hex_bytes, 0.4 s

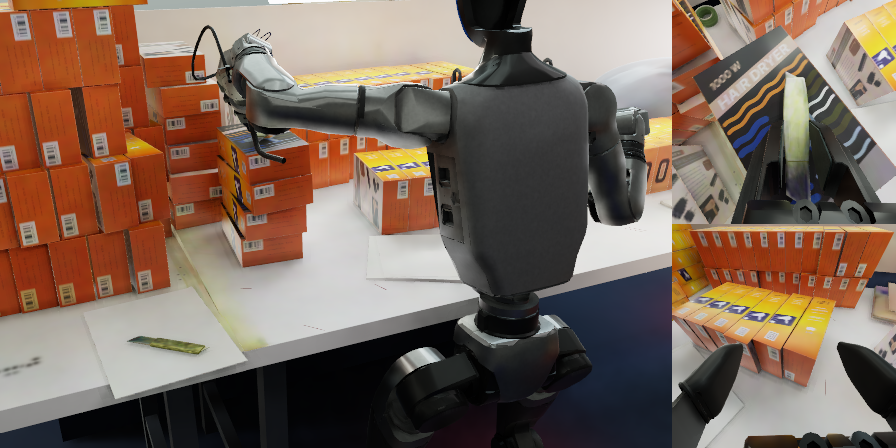R 399 353 1244, -67 28 69, 73 6 68, 82. L -127 313 1141, 15 75 65, 98 -3 -18, 21. Camera 538, 0 40 92, 100 0 0

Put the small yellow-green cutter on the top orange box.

8008008008008008000007B47EE84F81180B807FFF
